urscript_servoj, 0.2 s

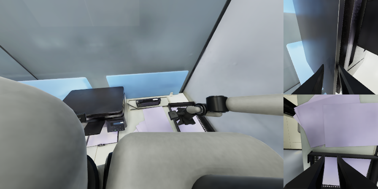R joints -73 76 -103 -129 7 24 -38, 286 -169 202, -4 24 -97, 99 15 0, 26. L joints -78 109 -114 -112 -8 1 8, 295 444 280, 72 9 -69, -68 -11 -73, 31. Torso joints 709. Base. Camera 62 62 692, 69 0 -72, 0 -100 0
servoj([-1.2664, 1.3178, -1.7944, -2.2432, 0.1255, 0.4198, -0.6584]) # right
rq_move(182) # right
servoj([-1.3593, 1.8976, -1.9827, -1.9594, -0.1464, 0.0246, 0.1318]) # left
rq_move(167) # left
set_torso([0.709])
set_base([0.000, 0.000, 0.0000])

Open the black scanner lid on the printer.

servoj([-1.4101, 1.9762, -1.9509, -2.0045, -0.1621, 0.0043, 0.0738]) # left
rq_move(168) # left
set_base([0.000, 0.000, 0.0008])
